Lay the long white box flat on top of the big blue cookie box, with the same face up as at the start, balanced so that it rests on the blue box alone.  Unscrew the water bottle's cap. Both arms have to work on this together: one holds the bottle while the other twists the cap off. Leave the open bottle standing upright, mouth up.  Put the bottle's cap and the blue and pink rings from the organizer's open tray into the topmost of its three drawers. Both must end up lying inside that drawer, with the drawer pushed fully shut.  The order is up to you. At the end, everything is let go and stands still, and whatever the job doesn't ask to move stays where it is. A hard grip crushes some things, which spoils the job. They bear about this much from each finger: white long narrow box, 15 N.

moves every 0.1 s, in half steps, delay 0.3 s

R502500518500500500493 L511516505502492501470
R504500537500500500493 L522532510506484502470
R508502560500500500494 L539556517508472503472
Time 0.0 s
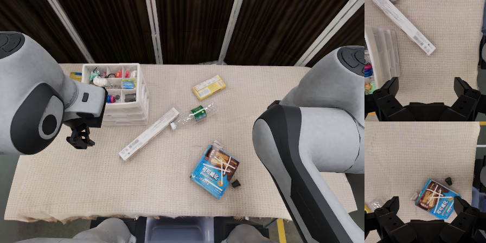C568 R562639291501600498495498400085e556553175 L436638299499600498495498400085e433553181

R510506579 L553580518509464504488
R510512574 L549576513506470502500
R512516583493500500500 L550582515504468501500
R514516587493500500500 L551584517506464499500
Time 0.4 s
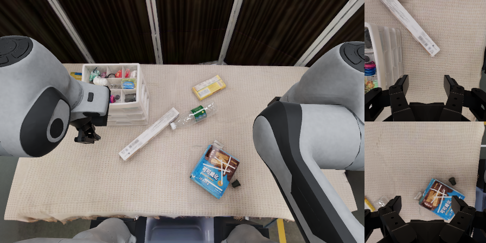C568 R563637295501600501495501400078e556552177 L438640301497600502503502400055e433552182

R515514575493500500500 L544572517506468499500
R517512579493500500500 L547578517506466499500
R518512584493500500500 L547582520506464499500
R517510574 L539572517506468499500
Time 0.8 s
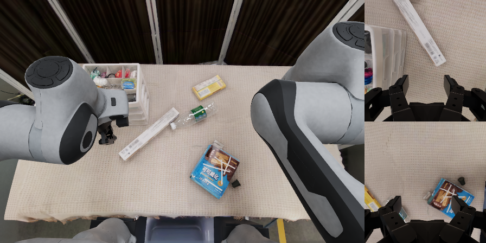C568 R563638305501600501496501400078e556548188 L445650303495600507519508402055e435551185

R519512580 L544578517504466501500
R520514585 L545584518504462501500
R519514573 L539574517504468501500
R515512553 L541578518504468501500
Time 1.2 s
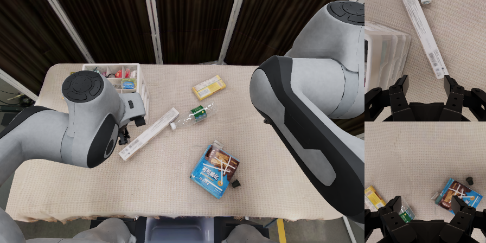C568 R564638315501600500495500400078e557546199 L452659306492599511533513407055e438549192

R514512533 L537576517504468501500
R512510518 L533572520506470502500
R512506508 L522556515503478502500
R511506505 L520550513502482501500
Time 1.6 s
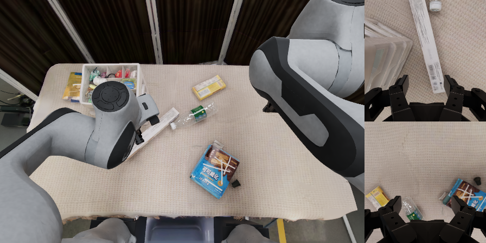C568 R565639324501600499495499400078e558545208 L459668308490599514548517414055e442547200

R511506505 L517542514502484501500
R511506505 L519538515502484501500
R509506504 L520536516501486498500
R505504503 L520534513501488498500
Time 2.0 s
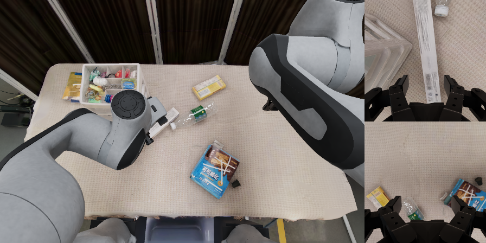C568 R565639325500600499495499400078e558545210 L462675309487598516557520421055e445546208

L517532514501490498500
L517530511498490499500
L517530511498490499500
R498498496 L517528511498490499500
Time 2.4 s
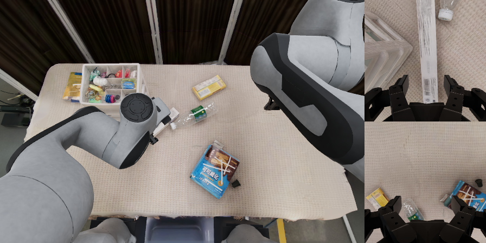C568 R566640326501600498495498400078e558545211 L464678311486597517562522425055e446546213

R498498496 L515524510499494497500
R498498496 L512520508
L508516506
L506514506
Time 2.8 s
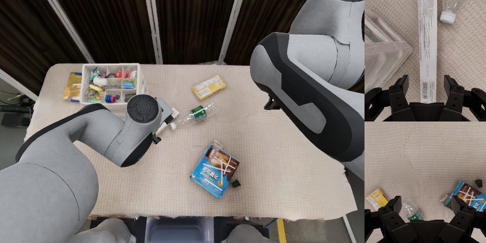C568 R566640326501600497496497400078e558545212 L466680311484597517565524428055e446546216

L507514504
L507514504
L507514504
L505510503
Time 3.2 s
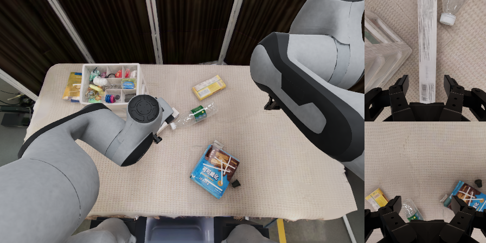C568 R566640326501600497496497400078e558545212 L466681312485597518565523428055e446546218

L503506502
hold
hold
hold
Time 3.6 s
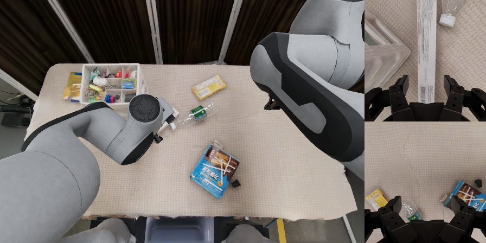C568 R566640326501600497496497400078e558545212 L467683312485597517566522428055e446546220

L498496499
L498496499
L498496499
L497496498
L497496498
L497496498
L497496498
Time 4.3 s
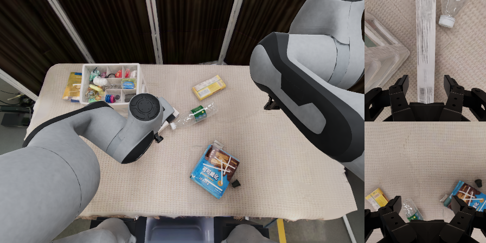C568 R566640326501600497496497400078e558545212 L467683313486598516566522428055e445546221

L497496498
L497496498
L497496498
L497496498
L497496498
L497498498
L497498498
L498500496
L498502496
L499502494
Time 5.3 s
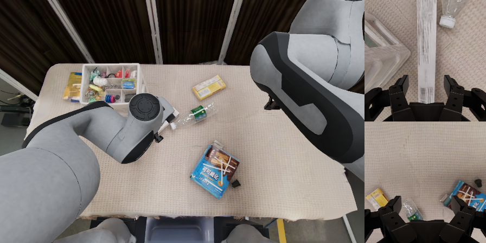C568 R566639326501600497496497400078e558545212 L467682313486598517566522428055e446546221

L498502496
hold
hold
hold
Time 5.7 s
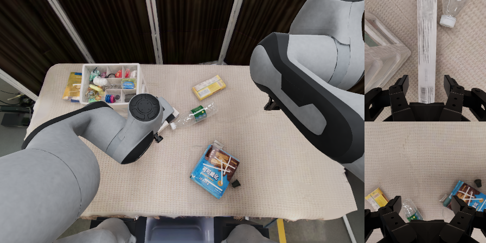C568 R566640326501600497496497400078e558545212 L467683313485597517566522428055e446546221

hold
L498520503
L493542507
L491566511
L496582514496498495500
L505584513492498490500
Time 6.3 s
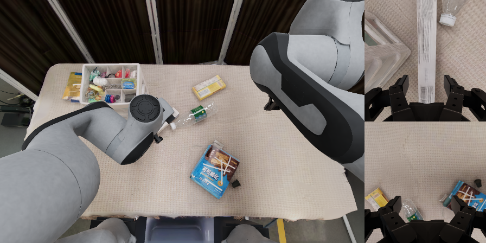C568 R566640326501600497496497400078e558545212 L466683312484597517565524428055e445546222

L516580516490498486500
L522570522491498484500
L521558526493498486500
L518548527495498487500
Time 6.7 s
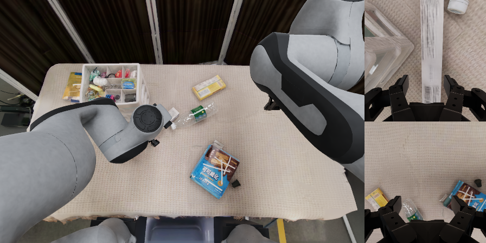C568 R566640326501600497495497400078e558545211 L462690312479596520564529429055e443546229

L515542524493498488500
L514538522495498489500
L514538519495498489500
L514538519497498491500
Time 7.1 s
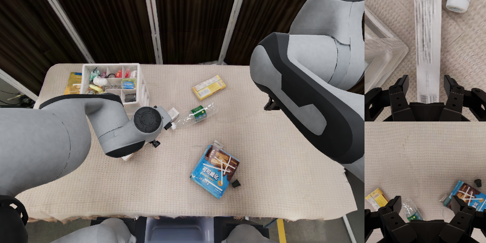C568 R566640326501600497495497400078e558545211 L462696313481596519565527428055e438548239

L515540517494498491500
L518536517494498491500
L518532517494498491500
L516528516496498492500
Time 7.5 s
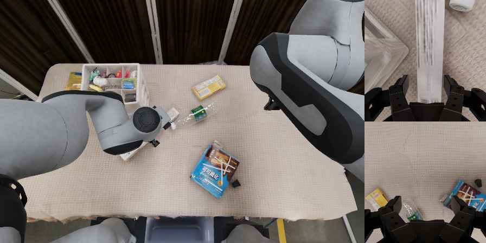C568 R566640326501600497495497400078e558545211 L461699314481596519565527429055e435549244

L514524514496498492500
L514522514496498492500
L514522514496500492500
L514522512496500492500
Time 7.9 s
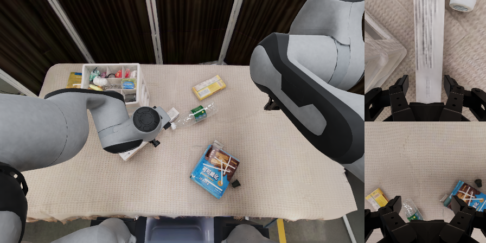C568 R566640326501600497495497400078e558545211 L462700314482597518565526429055e434550246

L512520503494500494500
L509518497496500495500
L506510494
L502502497
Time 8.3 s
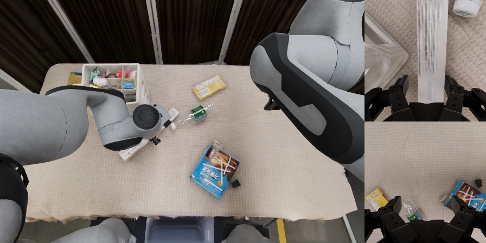C568 R566640326501600497495498400078e558545211 L462701316484597518566524429055e433551249

L498496499
L497492501
L497492501
L497492501
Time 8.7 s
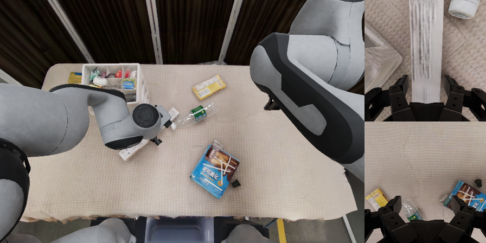C568 R566640326501600497495498400078e558545211 L464704316486598516567521428055e432553252

L497492501
L496492499
L496492499
L496492499
L496492499
L497494498
L496498495
L497500493
L498502492
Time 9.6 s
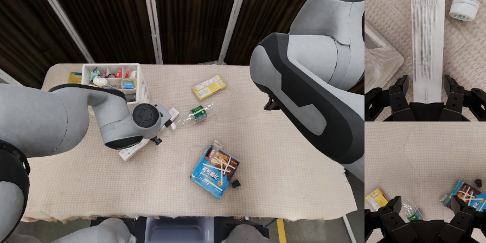C568 R566640326501600497495498400078e558545211 L464703317486598517566522428055e432553252

L498502492
L499502494
hold
hold
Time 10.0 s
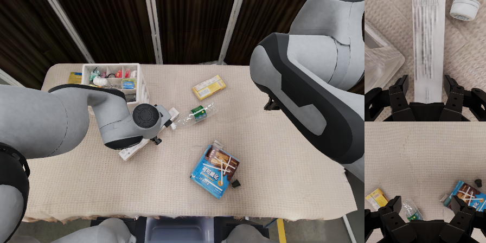C568 R566640326501600497495498400078e558545211 L464703316485597517566522428055e432553251

hold
hold
L500500500500500500487
L500500500500500500487
L500500500500500500489
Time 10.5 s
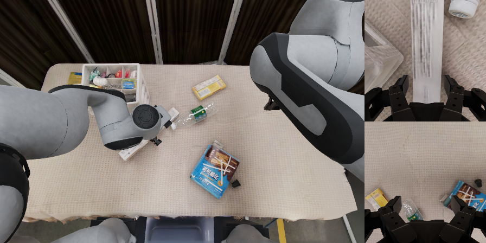C568 R566640326501600497495498400078e558545211 L463703316485598517566522428055e432552251

hold
hold
hold
hold
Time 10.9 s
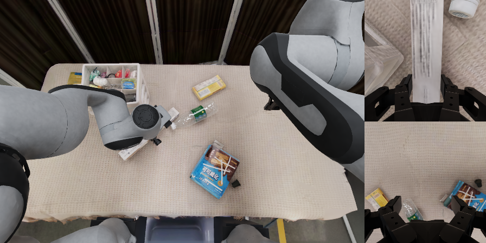C568 R566640326501600497495498400078e558545211 L463703316485597517566522428042e432552251

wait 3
L499506502
L498512503
L498516503
L497522505
L499522504
L502520504
L505520503
L505520503
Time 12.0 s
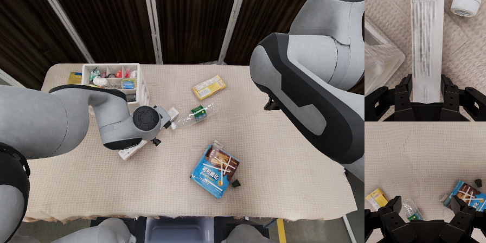C568 R566640326501600497495498400078e558545211 L463703316484597518566524429042e432552251

L505520503
L505520503
L507518504
L508516506
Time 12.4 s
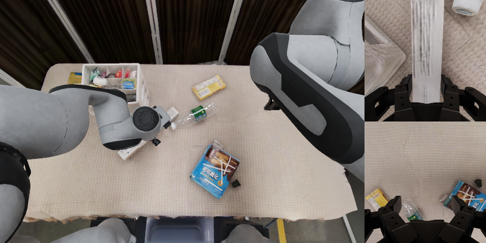C568 R566640326501600497495498400078e558545211 L462704316484597518566525429042e432553251

L509512508
L507506507
L505502503
L504502501
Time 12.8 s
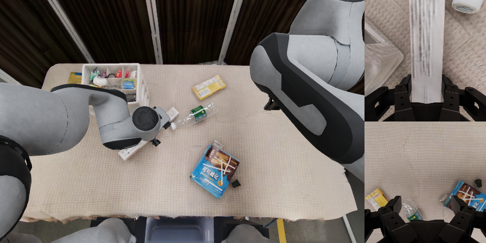C568 R566640326501600497495498400078e558545211 L462705316485597517566523429042e432553253

hold
hold
L504488498
L504476493
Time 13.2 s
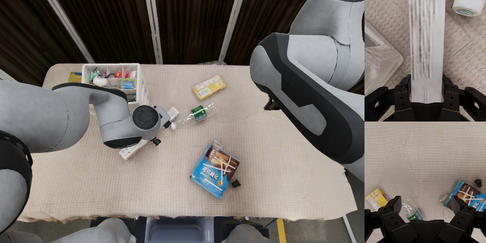C568 R566640326501600497495498400078e558545211 L463706316485597517566522429042e431554254

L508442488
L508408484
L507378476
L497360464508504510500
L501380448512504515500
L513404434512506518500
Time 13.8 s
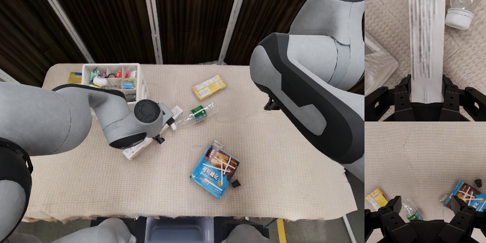C568 R566640326501600497495498400078e558545211 L469702316490599512568516429042e433552250

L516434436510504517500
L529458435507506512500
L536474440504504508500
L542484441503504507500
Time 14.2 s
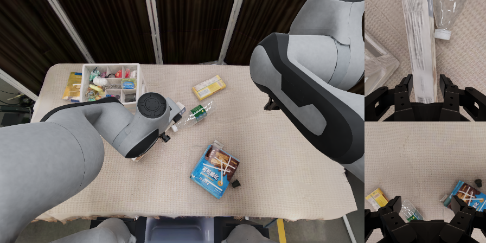C568 R566640326501600497495498400078e558545211 L476687313489598514567518427042e443547231

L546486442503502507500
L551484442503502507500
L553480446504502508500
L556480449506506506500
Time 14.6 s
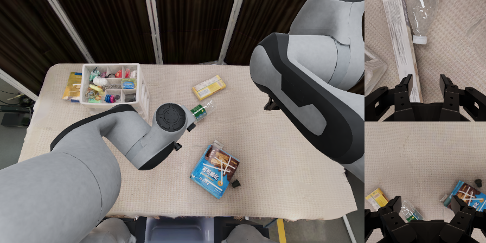C568 R566640326501600497496498400078e558545211 L486685305489598516563519424042e447546222

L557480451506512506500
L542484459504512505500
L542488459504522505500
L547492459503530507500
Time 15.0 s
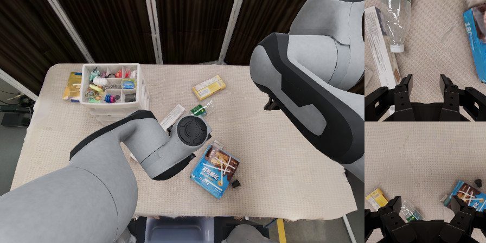C568 R566640326501600497496498400078e558545211 L498684297489598516559519422042e449546220

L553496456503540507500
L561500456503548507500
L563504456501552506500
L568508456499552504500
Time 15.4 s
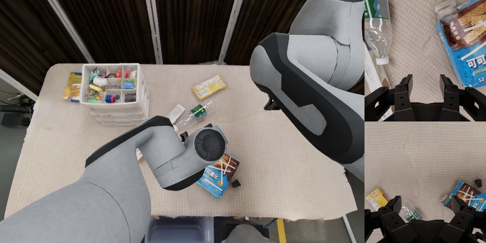C568 R566640326501600497496498400078e558545211 L509683291491598519549520415042e450546219

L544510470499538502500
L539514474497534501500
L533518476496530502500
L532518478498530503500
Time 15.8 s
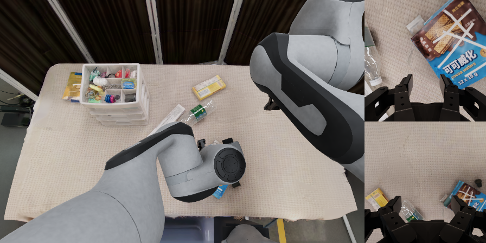C568 R566640326501600497496498400078e558545211 L520682284495597523527523407042e451547220

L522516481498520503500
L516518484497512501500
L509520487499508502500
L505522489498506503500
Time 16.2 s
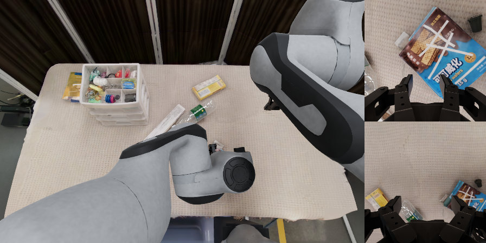C568 R566640326501600497496498400078e558545211 L527683281498597523512523403042e451547226

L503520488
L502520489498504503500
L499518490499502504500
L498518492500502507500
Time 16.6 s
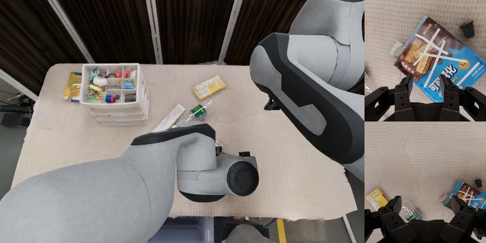C568 R566640326501600497496498400078e558545211 L531685279500597523507523403042e451548233

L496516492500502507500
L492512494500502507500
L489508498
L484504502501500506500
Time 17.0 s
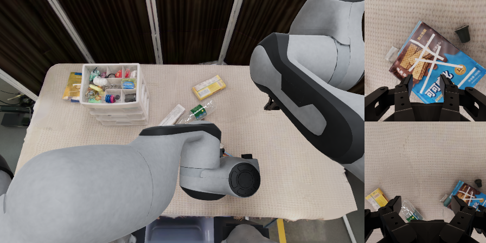C568 R566640326501600497496498400078e558545211 L534688278501598522506522403042e451550238

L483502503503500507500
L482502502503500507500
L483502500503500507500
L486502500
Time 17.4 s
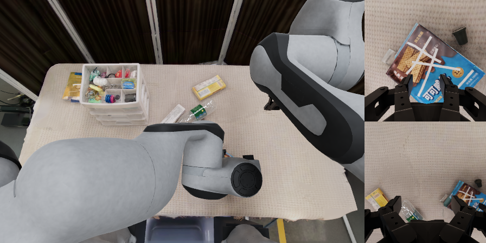C568 R566640326501600497496498400078e558545211 L535689277501598521505521402042e451551241

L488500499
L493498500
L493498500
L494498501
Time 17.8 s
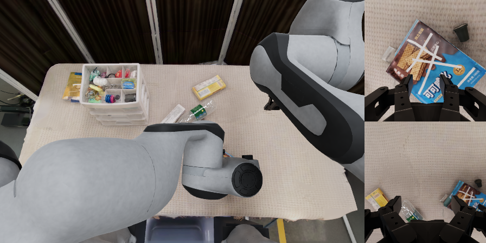C568 R566640326501600497496498400078e558545211 L533689277499598521505521402042e451551241

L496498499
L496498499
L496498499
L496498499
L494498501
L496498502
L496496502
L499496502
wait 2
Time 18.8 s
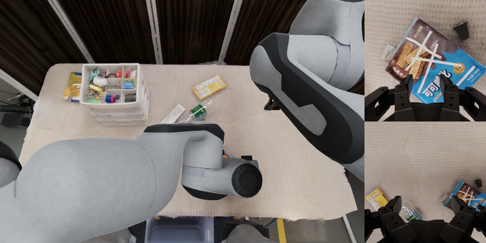C568 R566640326501600497496498400078e558545211 L533689277498598521505521402042e451550240

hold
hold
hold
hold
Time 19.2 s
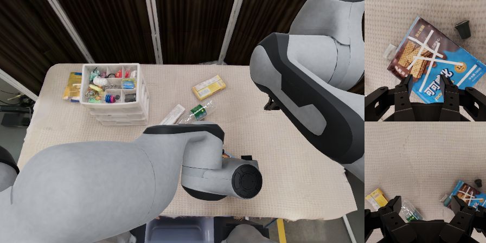C568 R566640326501600497496498400078e558545211 L532689278498597522505523403042e451550239

L481498514499490497513
L459496528499482497513
L437494544499472497511
L420490557500466500500
L418488561500468500500
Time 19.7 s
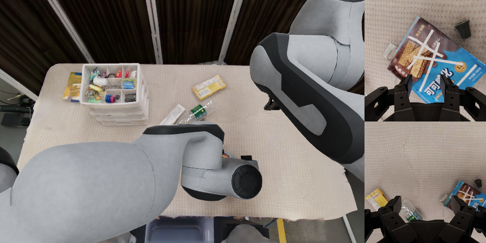C568 R566640326501600497496498400078e558545211 L532689278498597522506522403049e451550239

L417486562501468498500
L418486561501468498500
L420488557501470498500
L420490557501470498500
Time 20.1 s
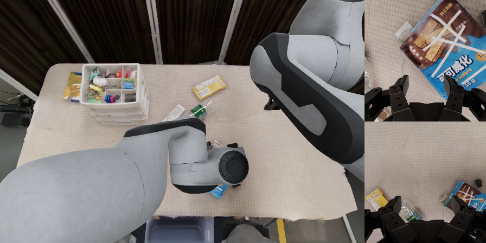C568 R566640326501600497496498400078e558545211 L521688285494598521522522405055e450548233

L420490557501470498500
L423490554499470497500
L422492556498470499500
L422492556498468499500
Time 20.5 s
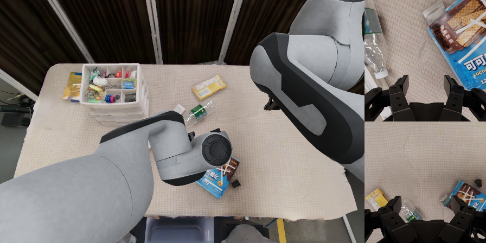C568 R566640326501600497496498400078e558545211 L510686294490597521538523411055e449547228

L424492552497470498500
L422492551497468498500
L420494550496468499500
L424494548497470501500
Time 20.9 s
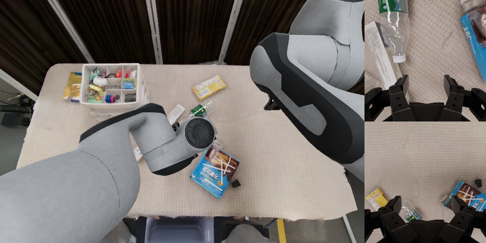C568 R566640326501600497496498400078e558545211 L498685302488597520552524418055e448547226

L444496533497476501500
L457496529496478499500
L464494524496480499500
L467494524496480499500
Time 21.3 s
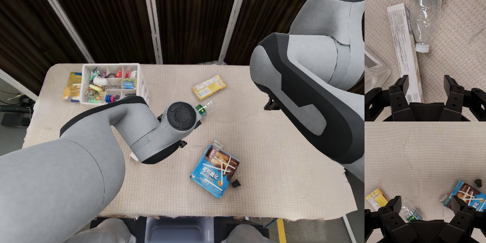C568 R566640326501600497496498400078e558545211 L487684310486597518564523427055e446546227

L472494524496482499500
L476494522496484499500
L479496520496486499500
L483498518496488499500
